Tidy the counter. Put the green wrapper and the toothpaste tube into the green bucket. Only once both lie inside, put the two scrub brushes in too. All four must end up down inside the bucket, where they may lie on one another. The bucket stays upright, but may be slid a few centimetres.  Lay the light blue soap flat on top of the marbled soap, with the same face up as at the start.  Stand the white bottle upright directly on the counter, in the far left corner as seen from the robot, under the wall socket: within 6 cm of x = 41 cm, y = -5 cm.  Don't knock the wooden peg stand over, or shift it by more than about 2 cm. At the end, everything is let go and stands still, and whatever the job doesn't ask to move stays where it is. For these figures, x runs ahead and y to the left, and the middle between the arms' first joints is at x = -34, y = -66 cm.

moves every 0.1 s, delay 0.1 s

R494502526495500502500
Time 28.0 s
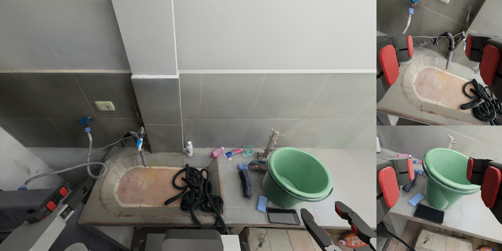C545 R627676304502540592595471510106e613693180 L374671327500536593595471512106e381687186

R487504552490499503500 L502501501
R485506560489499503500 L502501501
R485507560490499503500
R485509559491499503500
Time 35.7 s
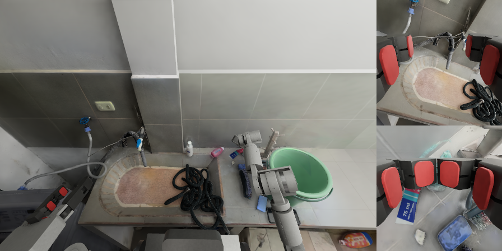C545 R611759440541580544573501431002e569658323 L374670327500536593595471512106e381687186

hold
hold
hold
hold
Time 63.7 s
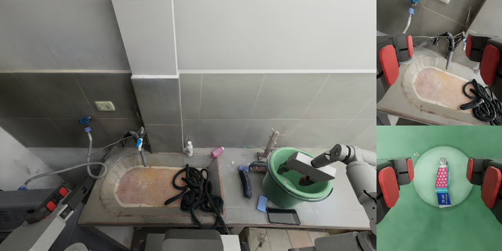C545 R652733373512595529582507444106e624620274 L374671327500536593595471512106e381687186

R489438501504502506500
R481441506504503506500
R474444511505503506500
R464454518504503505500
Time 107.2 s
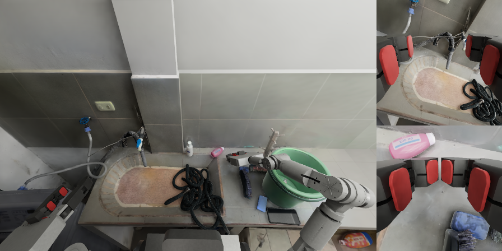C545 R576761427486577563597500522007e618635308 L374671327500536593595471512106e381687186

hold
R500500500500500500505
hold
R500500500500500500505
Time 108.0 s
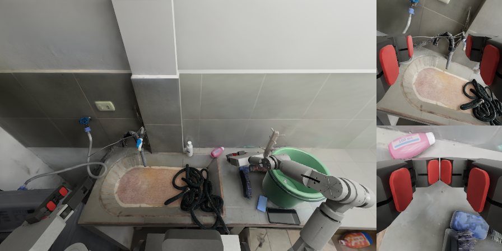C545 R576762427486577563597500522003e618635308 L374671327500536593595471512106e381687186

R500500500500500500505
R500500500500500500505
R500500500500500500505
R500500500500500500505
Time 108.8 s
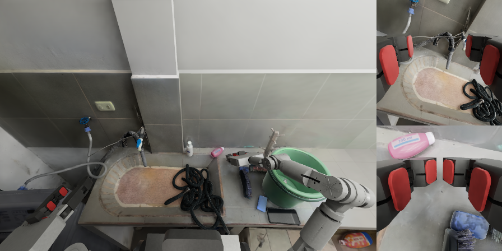C545 R576762427486577562597500522007e618635308 L374671327500536593595471512106e381687186

R500500500500500500505
R500500500500500500505
R500500500500500500505
R500500500500500500505
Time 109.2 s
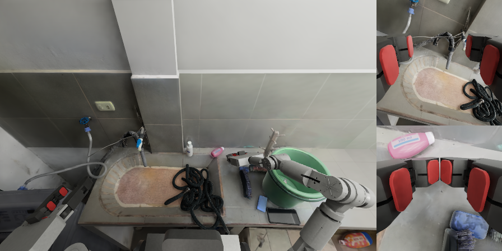C545 R576762427486577562598500522003e618635308 L374671327500536593595471512106e381687186

R500500500500500500505
hold
hold
R500500500500500500505
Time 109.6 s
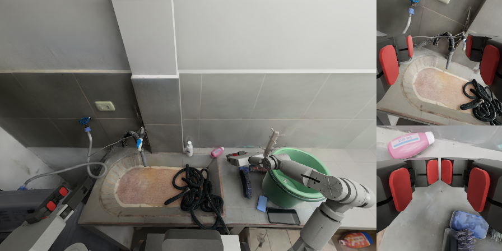C545 R577762427486577562598500522004e618635308 L374671327500536593595471512106e381687186

R500499500501500500505
R500500500500500500505
hold
R500500500500500500505
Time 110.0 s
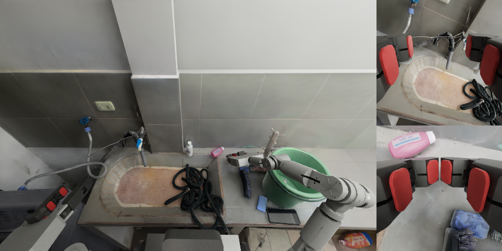C545 R576762427486577562597500522004e618635308 L374671327500536593595471512106e381687186

R500500500501500500505
hold
hold
hold
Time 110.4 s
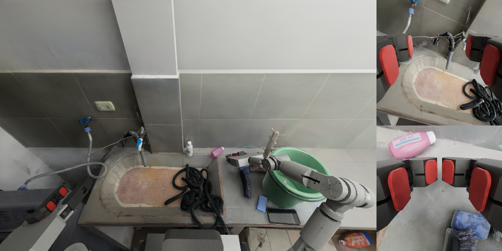C545 R576762427485577563597500523006e618635308 L374671327500536593595471512106e381687186

hold
hold
hold
hold
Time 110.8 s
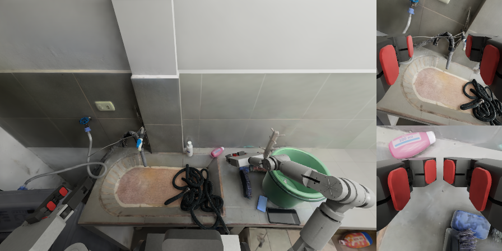C545 R576762427485577563597500523010e618635308 L374671327500536593595471512106e381687186

R501500500500500500505
R500499500500500500505
R500500500500500500505
hold
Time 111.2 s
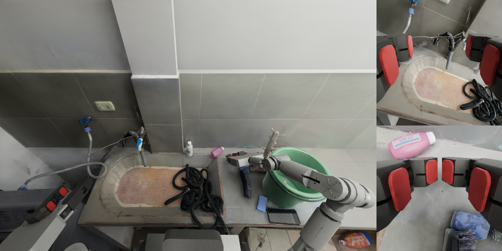C545 R576762427485576563597500523008e617635308 L374671327500536593595471512106e381687186

R500500500499500500505
R504500504500512500507
R508501508500523500506
R508501510500525499500
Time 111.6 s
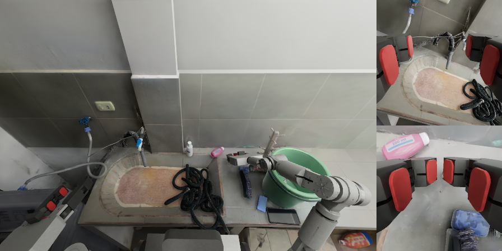C545 R578763428493577564599501510011e607634308 L374671327500536593595471512106e381687186

R507501510500526499507
R508502510500526499500
R508503510500525499500
R508507510500525500500
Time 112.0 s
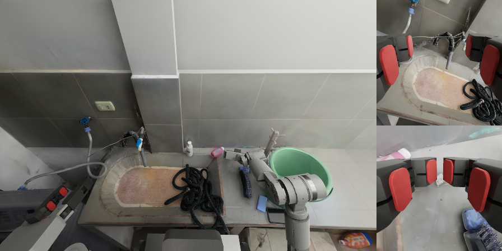C545 R582762433519576562596500471011e572640308 L374671327500536593595471512106e381687186

R509510510499526500507
R508510510499523500506e494546532
R509514507499520499500
R506515503499510499500
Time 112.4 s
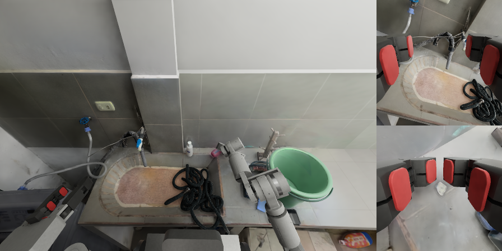C545 R585765439539576552579501439016e559658316 L374671327500536593595471512106e381687186

R501520495
R498514497500500500507
R499509499500500500507e509501506
R499507500500500500507e511500507
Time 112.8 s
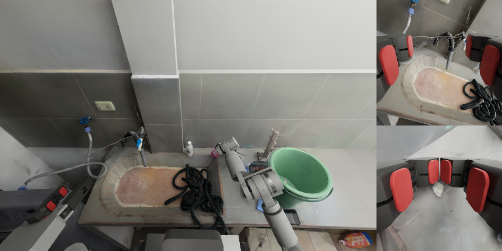C545 R586771438543576549576500435006e559665321 L374671327500536593595471512106e381687186

R500506500500500500505
R500503499
R499502499499500501507
R498501499499501501507e508500505
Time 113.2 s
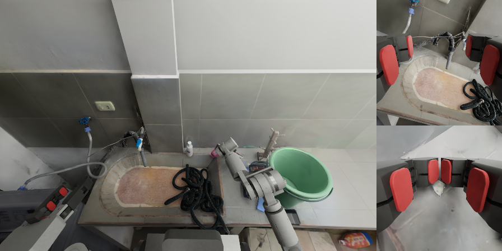C545 R587773438543576549576500435007e562666322 L374671327500536593595471512106e381687186

R497501497500501500507
R496501496500500500505
R495500496
R495500496e506499502
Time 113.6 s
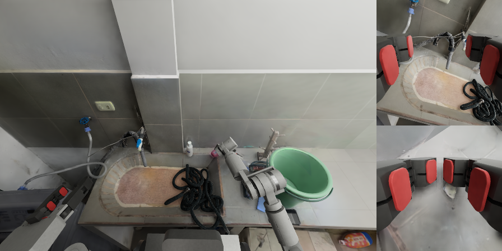C545 R586773437543576549575500434015e563666323 L374671327500536593595471512106e381687186

R494500497500500500507e507500503
R495500496500500500507
R495500496500500500507
R494500496
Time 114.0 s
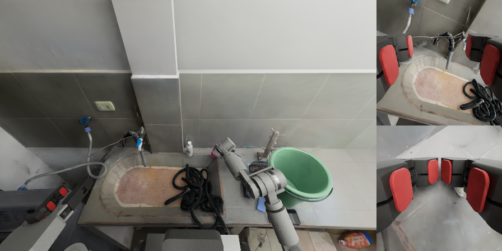C545 R583773436542576549576500435010e564665323 L374671327500536593595471512106e381687186

R494500496e505501503
R495500497e507501504
R497500497
R498500497499500500507
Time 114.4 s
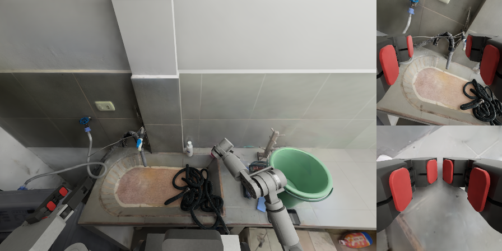C545 R581773435542576549576500435009e565665323 L374671327500536593595471512106e381687186

R499500498499500500506
R500498500
R501497502
R502490503e511499505
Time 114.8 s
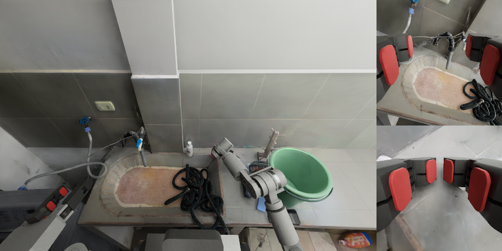C545 R581772435542576549576500435016e566665323 L374671327500536593595471512106e381687186

R503484503e513497504
R505477503500501500507
R502472502500501500507
R501483500
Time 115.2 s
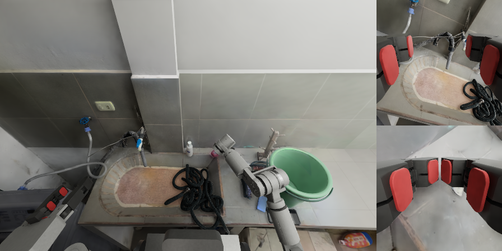C545 R582765436543576548575499434010e569664324 L374671327500536593595471512106e381687186

R500496499
R500500499500500500507
R499501499500500500507
R499501499500500501507
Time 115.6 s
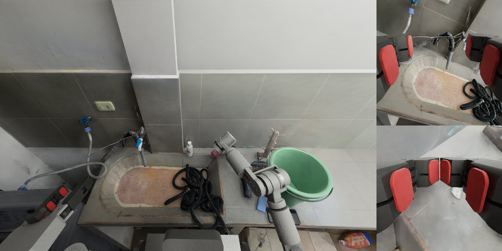C545 R582762436543576548575499434005e569663324 L374671327500536593595471512106e381687186

R500500499500500501506
hold
hold
hold
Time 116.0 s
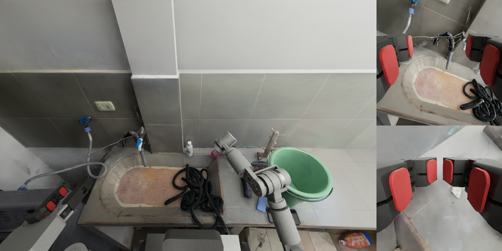C545 R582762436542576549575500434015e569662324 L374671327500536593595471512106e381687186

R500500500500500500507
R500500500500500500507
hold
hold
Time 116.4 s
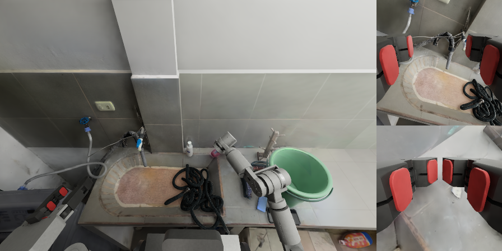C545 R582762436542576549575500434013e569662324 L374671327500536593595471512106e381687186

R500500500500500500507
R500500500500500500507
hold
hold
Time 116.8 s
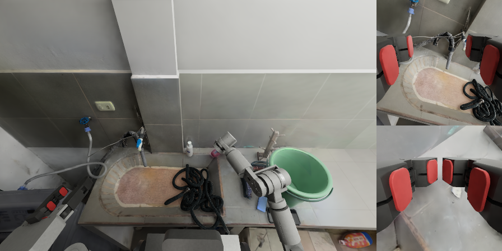C545 R582762436542576549575500434013e569662324 L374671327500536593595471512106e381687186

hold
R500500500500500500507
R499500500500500500507
R500500500500500500505
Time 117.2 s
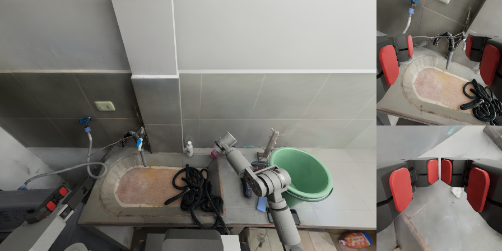C545 R582762436542576549575500434008e569662324 L374671327500536593595471512106e381687186

hold
hold
R500500500500500500507
R500500500500500500507
